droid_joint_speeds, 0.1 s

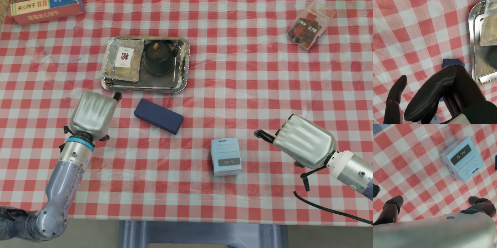R joints 35 -68 -4 -89 -112 66 -10, 316 -188 140, 7 24 -97, 52 82 24, 99, tips 1 73 139, -8 161 142, -16 91 88, -32 91 75, -50 89 66. L joints -33 -85 -11 -110 48 73 71, 393 215 116, 16 -20 -97, 94 -28 21, 88, tips 14 75 133, 26 149 141, 27 87 81, 43 82 71, 59 85 60. Camera 135 -27 873, 31 7 -95, 3 -100 -6

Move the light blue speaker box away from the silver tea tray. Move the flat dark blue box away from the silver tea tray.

[0.78, -0.15, -0.05, 0.06, -0.21, -0.54, 0.08, 0.00, 0.000, 0.000, 0.000, 0.000, 0.000, 0.000, 0.000, 0.000, 0.000, 0.000, 0.000, 0.000, 0.000, 0.000, 0.000, -0.74, -0.45, -0.25, 0.31, -0.99, -0.02, 0.72, 0.16, 0.000, 0.000, 0.000, 0.000, 0.000, 0.000, 0.000, 0.000, 0.000, 0.000, 0.000, 0.000, 0.000, 0.000, 0.000]
